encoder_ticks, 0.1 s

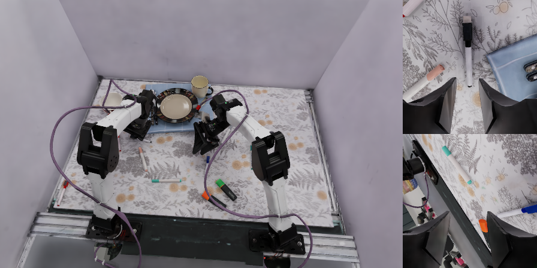R joints 28 130 109 -64 -49 2, 309 10 101, -31 69 -66, 36 -56 -75, 48. L joints -11 117 91 -62 -24 -86, 392 268 51, 10 39 -91, 97 -23 1, 30. Camera -132 -20 943, 53 2 -85, 7 -100 1
2369,3521,3294,1315,1485,2067,48,1928,3379,3085,1339,1777,1067,30

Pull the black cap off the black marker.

2369,3521,3294,1315,1485,2067,49,1929,3387,3087,1332,1767,1068,30
